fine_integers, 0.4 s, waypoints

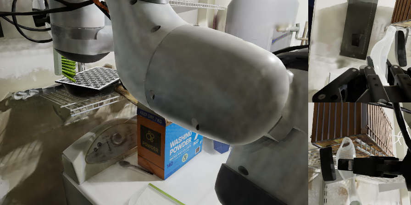R 684 259 619, 97 18 16, 15 -97 19, 20. Camera 6 513 585, 64 -68 -34, -73 -69 0
68440,25893,61882,19947,3849,23818,1998

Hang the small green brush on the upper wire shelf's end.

68106,23575,61985,19897,3852,23800,13
